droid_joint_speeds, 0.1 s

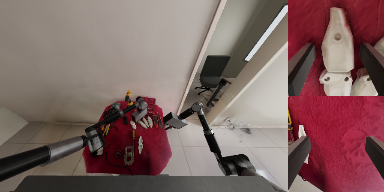R joints 125 -75 -105 -97 59 110 36, 475 -156 110, 0 55 -83, 1 -83 -55, 50. L joints -130 -104 149 -66 -27 98 -106, 595 37 17, 0 0 -100, 72 -70 0, 40. Torso joints 555. Base. Camera 139 1 718, 77 0 -63, 0 -100 0

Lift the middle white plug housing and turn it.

[-0.12, 0.19, 0.29, 0.16, 0.29, -0.04, -0.24, 0.38, 0.01, 0.00, 0.00, 0.02, 0.00, 0.01, 0.00, 1.00, 0.000, 0.000, 0.000, 0.00]
